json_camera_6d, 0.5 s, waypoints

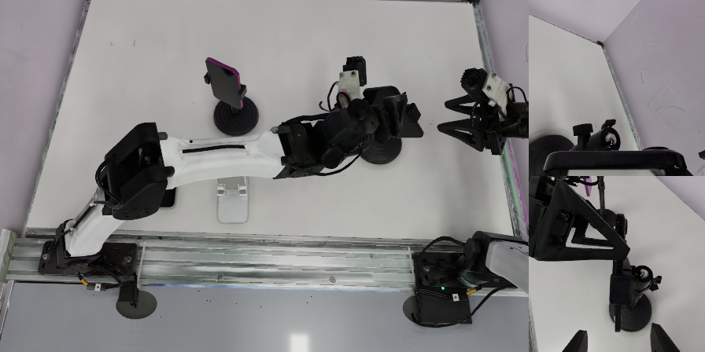R 328 -103 709, -72 -13 68, 45 -84 31, 45. L 226 -140 756, 66 -54 52, 66 9 -75, 72. Camera 886, -1 -37 -93
{"right": {"position": [0.328, -0.103, 0.709], "rotation": [-0.531, -0.530, -0.662, 0.449, -0.838, 0.310], "gripper": 0.045}, "left": {"position": [0.226, -0.140, 0.756], "rotation": [-0.360, -0.836, -0.414, 0.658, 0.088, -0.748], "gripper": 0.072}}

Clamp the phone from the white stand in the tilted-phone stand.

{"right": {"position": [0.336, -0.101, 0.708], "rotation": [-0.553, -0.563, -0.614, 0.475, -0.819, 0.322], "gripper": 0.046}, "left": {"position": [0.220, -0.142, 0.761], "rotation": [-0.566, -0.824, -0.031, 0.297, -0.169, -0.940], "gripper": 0.060}}
